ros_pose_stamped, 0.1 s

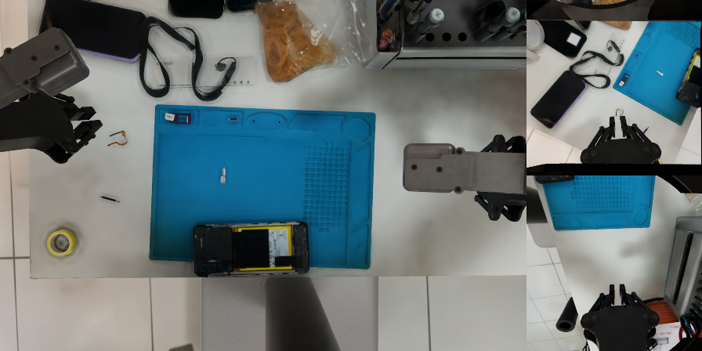R 300 -187 111, 1 5 -100, 100 -4 1, 10. L 373 275 100, 17 -40 -90, -86 -50 6, 11. Camera 306 60 618, -1 1 -100, -1 -100 -1
right_pose: {position: {x: 0.2995, y: -0.1871, z: 0.1114}, orientation: {x: -0.721, y: -0.692, z: -0.023, w: 0.015}}
right_gripper: {position: 0.0098}
left_pose: {position: {x: 0.3730, y: 0.2755, z: 0.0995}, orientation: {x: 0.849, y: -0.478, z: 0.177, w: 0.137}}
left_gripper: {position: 0.0110}

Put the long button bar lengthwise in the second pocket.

right_pose: {position: {x: 0.2905, y: -0.2142, z: 0.1085}, orientation: {x: -0.724, y: -0.689, z: -0.021, w: 0.017}}
right_gripper: {position: 0.0102}
left_pose: {position: {x: 0.3567, y: 0.2742, z: 0.0928}, orientation: {x: 0.824, y: -0.538, z: 0.131, w: 0.118}}
left_gripper: {position: 0.0100}
